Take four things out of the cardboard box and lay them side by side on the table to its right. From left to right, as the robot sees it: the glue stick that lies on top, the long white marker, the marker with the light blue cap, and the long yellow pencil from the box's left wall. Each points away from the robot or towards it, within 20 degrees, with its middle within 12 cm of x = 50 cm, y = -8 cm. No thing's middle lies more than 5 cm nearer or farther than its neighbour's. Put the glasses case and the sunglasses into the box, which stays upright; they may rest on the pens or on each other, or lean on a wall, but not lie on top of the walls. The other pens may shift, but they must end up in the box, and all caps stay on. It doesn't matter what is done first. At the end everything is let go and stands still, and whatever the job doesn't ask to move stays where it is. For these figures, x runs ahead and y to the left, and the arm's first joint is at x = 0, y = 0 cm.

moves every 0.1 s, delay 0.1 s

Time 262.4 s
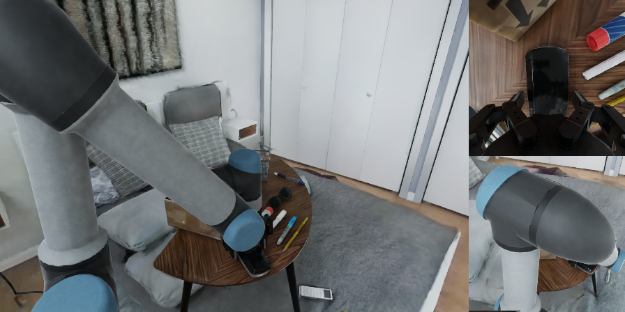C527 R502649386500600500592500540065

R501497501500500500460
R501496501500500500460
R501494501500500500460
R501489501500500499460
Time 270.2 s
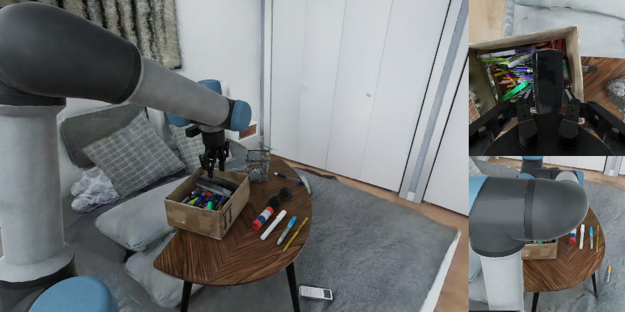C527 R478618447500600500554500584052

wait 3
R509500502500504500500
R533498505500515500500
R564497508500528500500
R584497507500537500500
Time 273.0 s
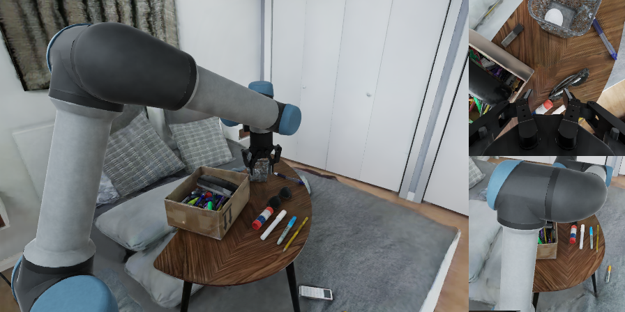C527 R518624450500600500600500509052

R522522500500535500500
R522522500500535500500
R521522499500533500500
R520520499500531500500
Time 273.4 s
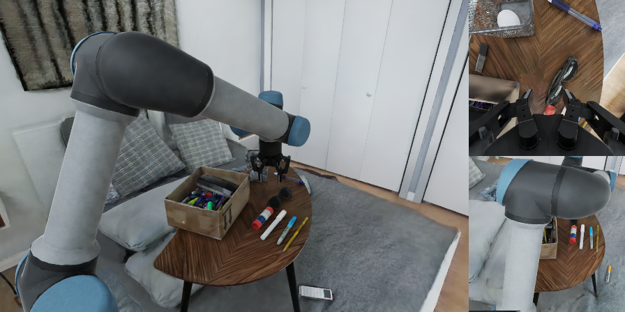C527 R526632450500600500594500466052

R518518499500528500500
R515515499500523500500
R511512499500517500500
R507507499500511499500
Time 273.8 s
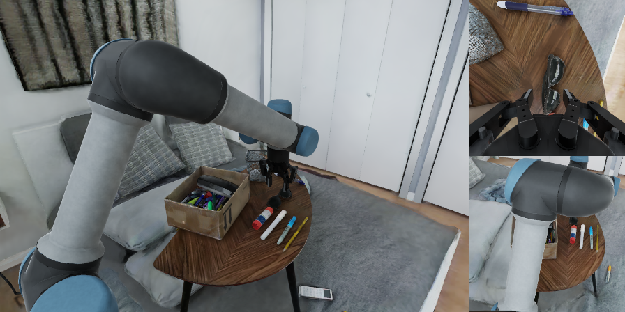C527 R532638449499600500579500439052

R503503500500505499500
hold
hold
hold
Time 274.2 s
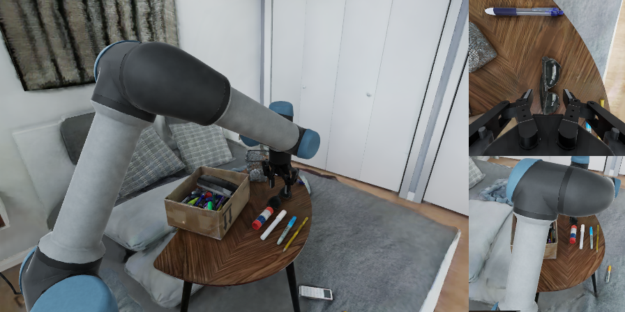C527 R532638449500600500577500436052

hold
R498506499500502500500
R497511499500504500500
R497516499500503500500
R498516500
R498511500
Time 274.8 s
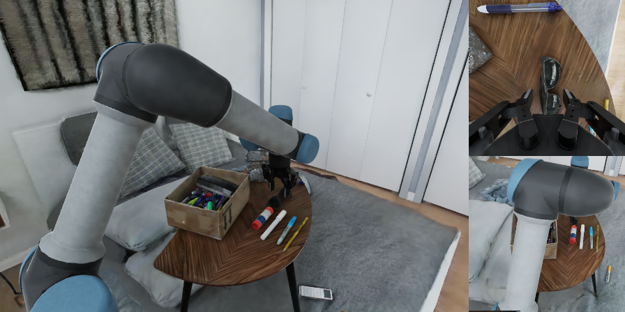C527 R532643449500600500575500433052

R498510501
R498510501
R499512501
R498509500
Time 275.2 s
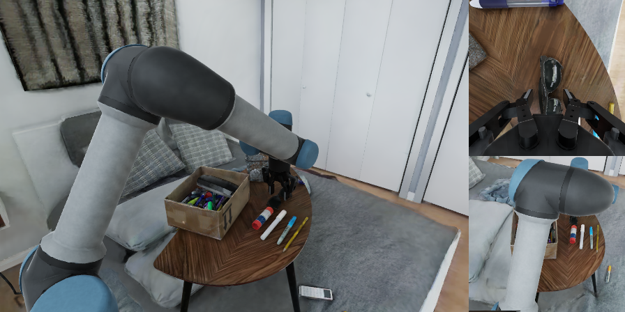C527 R532646449500600500575500433052

R498508500
R498506500
R499504501
R499502500
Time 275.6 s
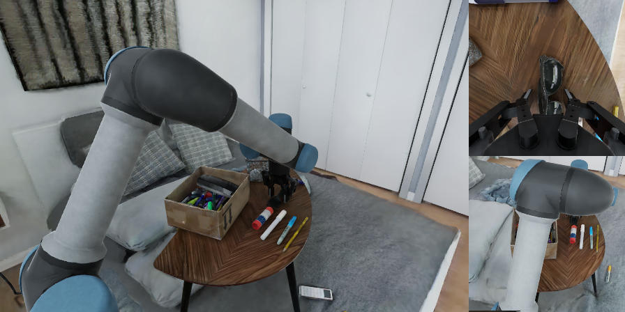C527 R532648449500600500575500433052

hold
R498500500500500500460
R499499501500500500460
R499498501500500500460
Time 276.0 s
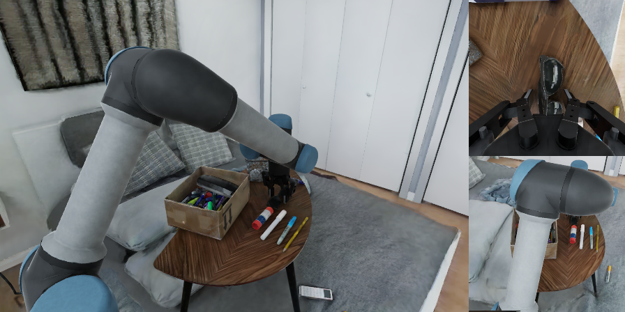C527 R532649449500600500574500433035

R500497501500500500466
R499496500500500500470
R500494501500500500470
R500489501500500500470
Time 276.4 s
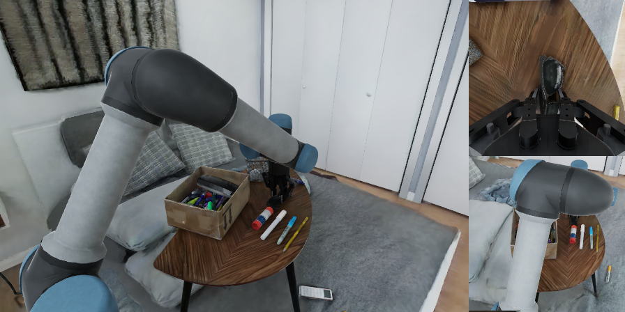C527 R532648449500600500574500433030

R500484501
R500481501
R500481501
R500486501
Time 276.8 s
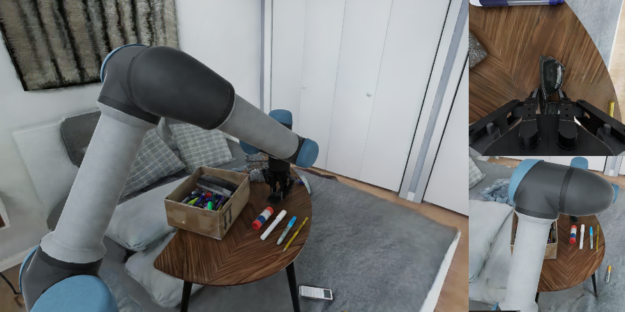C527 R531644449500600499574500433030

R500491501
R501495501
R501495501
R500495501
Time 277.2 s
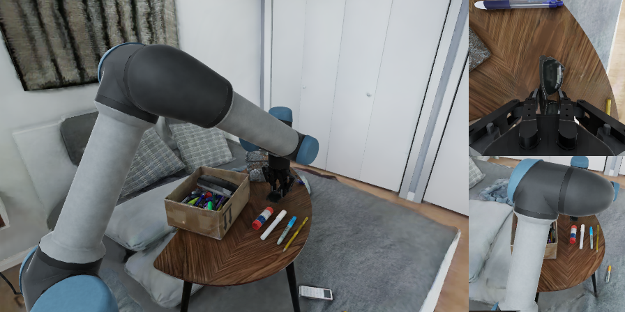C527 R531642449500600500575500433030

R500497501
hold
hold
hold
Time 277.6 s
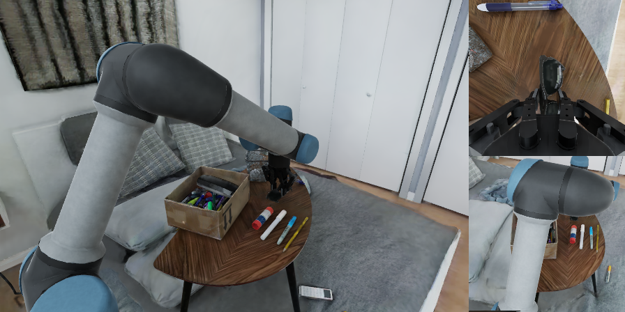C527 R532642449500600500574500433030

R496494499500502500490
R486478495500510500490
R472459490500519500490
R461446484500526500490
R457445481500528500490
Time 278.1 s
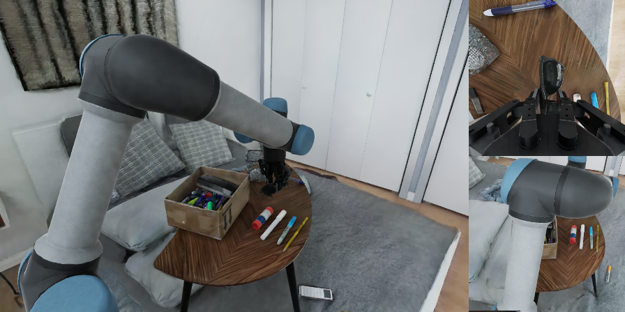C527 R524629446500600500560500420030

R460453480500525500490
R472470486500518500490
R486487492500508500490
R496498498
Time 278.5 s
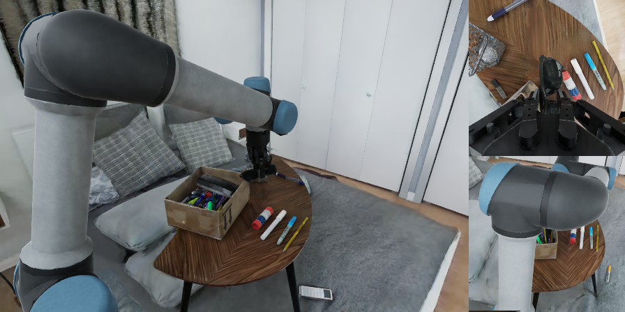C527 R513616441501600500539500408030

R498502499
R499502499
R499502499
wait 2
R497501499500501501490
R488500497500505500490
R476500495500510500490
